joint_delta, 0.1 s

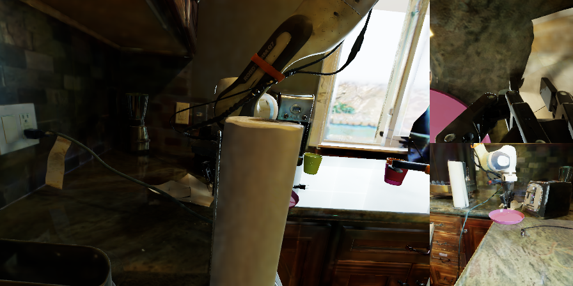R joints 31 23 -14 -122 8 146 72, 553 167 15, 2 1 -100, 88 48 2, 32. Camera 97 552 309, 77 -59 -22, -59 -80 8

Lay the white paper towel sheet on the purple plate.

R498505500500499492499468
